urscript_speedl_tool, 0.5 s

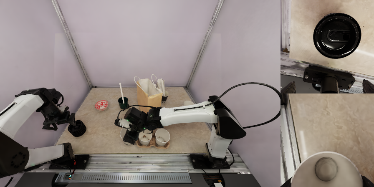R -77 539 272, -56 82 14, 23 -1 97, 87. L -450 504 298, 0 100 -1, 95 1 31, 94. Camera 663, 0 64 77, 100 0 0

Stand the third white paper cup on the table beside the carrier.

speedl(in_tool([0.000, 0.000, 0.000, 0.00, 0.00, 0.00]), a=5) # right
rq_move(26) # right
speedl(in_tool([0.000, 0.000, 0.000, 0.00, 0.00, 0.00]), a=5) # left
rq_move(1) # left
